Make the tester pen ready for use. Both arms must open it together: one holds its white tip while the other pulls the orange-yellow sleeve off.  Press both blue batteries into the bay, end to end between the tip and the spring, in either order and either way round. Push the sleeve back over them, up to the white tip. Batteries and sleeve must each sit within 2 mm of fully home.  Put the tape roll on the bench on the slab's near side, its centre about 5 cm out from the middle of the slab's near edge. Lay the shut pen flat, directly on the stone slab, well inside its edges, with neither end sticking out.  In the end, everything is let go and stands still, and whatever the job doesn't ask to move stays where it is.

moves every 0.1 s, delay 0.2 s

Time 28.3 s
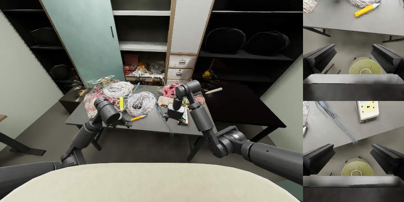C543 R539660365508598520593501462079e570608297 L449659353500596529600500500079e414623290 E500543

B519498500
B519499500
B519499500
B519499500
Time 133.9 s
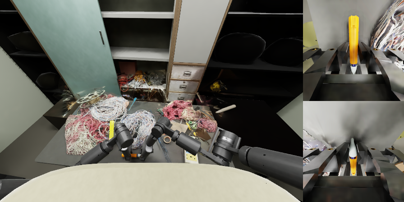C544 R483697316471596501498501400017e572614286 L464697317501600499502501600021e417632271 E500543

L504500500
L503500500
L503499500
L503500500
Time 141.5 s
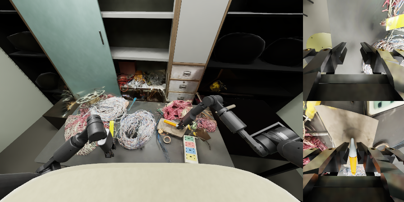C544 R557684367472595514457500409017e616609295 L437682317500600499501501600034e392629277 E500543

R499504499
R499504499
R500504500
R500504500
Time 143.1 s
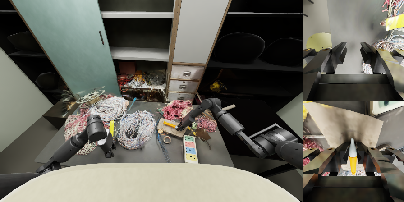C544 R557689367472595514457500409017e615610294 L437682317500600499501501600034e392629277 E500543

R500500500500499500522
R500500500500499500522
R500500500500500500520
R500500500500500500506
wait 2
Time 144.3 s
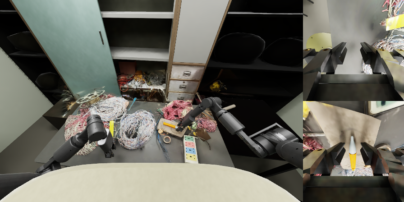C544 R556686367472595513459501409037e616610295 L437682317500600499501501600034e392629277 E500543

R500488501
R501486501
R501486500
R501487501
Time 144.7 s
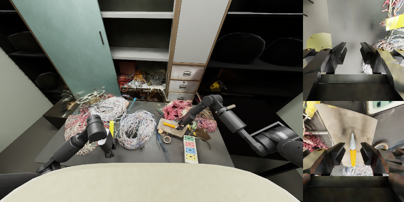C544 R556681367472595513459501409037e616608296 L437682317500600499501501600034e392629277 E500543

R501487501
R500486501
R500486501
R501491501
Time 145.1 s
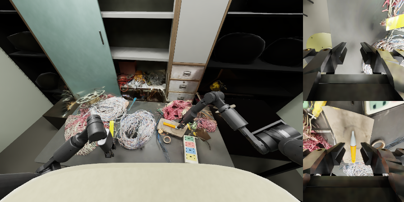C544 R557676367472595513459501409037e617606297 L437682317500600499501501600034e392629277 E500543

R501497500
hold
hold
hold
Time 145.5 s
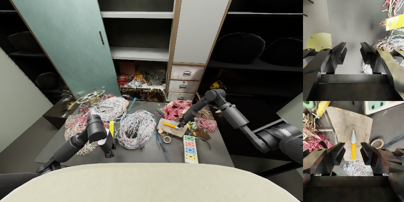C544 R557674367472595513459501409037e618605298 L437682317500600499501501600034e392629277 E500543

hold
hold
hold
hold
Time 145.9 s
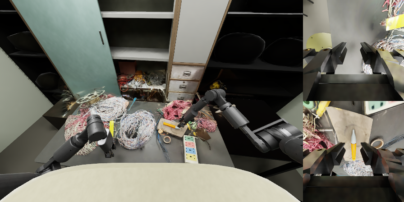C544 R557674367472595513459501409037e618605298 L437682317500600499501501600034e392629277 E500543

hold
hold
hold
hold
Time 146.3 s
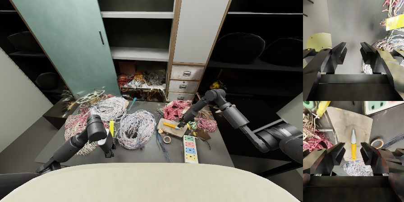C544 R557674367472595513459501409037e618605298 L437682317500600499501501600034e392629277 E500543

hold
hold
hold
hold
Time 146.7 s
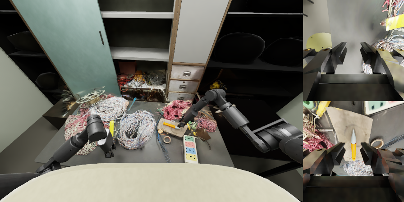C544 R557674367472595513459501409037e618605298 L437682317500600499501501600034e392629277 E500543

done
